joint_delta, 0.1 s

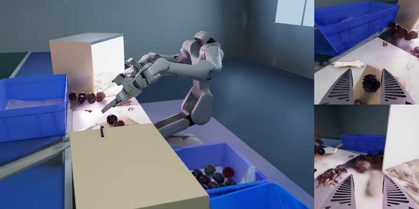R joints -119 -55 36 -135 64 -37 7, 539 -253 95, 84 43 -35, 45 -89 -1, 84. L joints 12 62 57 -68 -39 38 -62, 709 317 115, 51 -55 -66, -73 -68 0, 85. Camera 954 1751 657, -32 -88 -34, -94 34 0

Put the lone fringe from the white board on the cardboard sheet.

R500500500500500500500502 L486461502481500562547501
